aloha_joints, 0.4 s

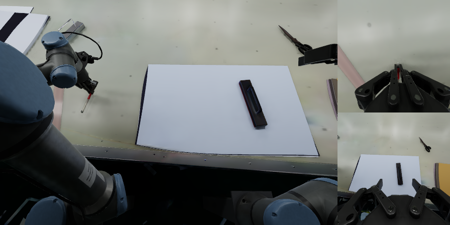R joints -69 -52 -114 -74 81 15, 376 -370 423, 51 4 -86, 6 -100 -1, 88. L joints -69 -110 -114 -47 91 31, 530 402 32, -2 1 -100, -17 -99 0, 9. Camera 74 2 748, 43 0 -90, 1 -100 0
[-1.197, -1.911, -1.995, -0.819, 1.583, 0.533, 0.11, -1.207, -0.915, -1.985, -1.295, 1.421, 0.261, 1.00]

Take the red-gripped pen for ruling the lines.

[-1.212, -1.899, -1.977, -0.874, 1.594, 0.424, 0.00, -1.154, -0.912, -2.024, -1.244, 1.438, 0.228, 1.00]
